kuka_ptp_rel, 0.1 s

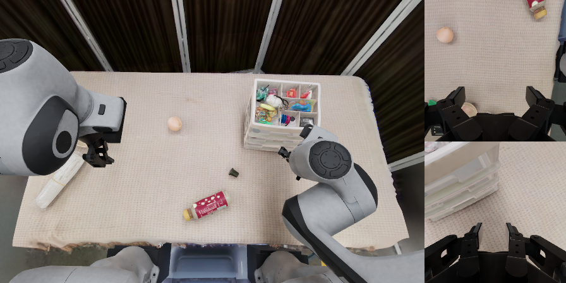R joints 11 -32 -20 -175 -45 155 17, 338 -276 158, 26 -16 -95, -51 -86 0, 33. L joints 1 -41 -1 -154 -1 113 45, 332 246 309, 1 0 -100, -100 -1 -1, 85. Camera 131 -19 860, 36 1 -93, 2 -100 -1

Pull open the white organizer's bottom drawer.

R: PTP_REL {A1 4.35, A2 3.84, A3 -3.95, A4 3.09, A5 -11.14, A6 1.47, A7 7.59}
R: GRIP(33.6)
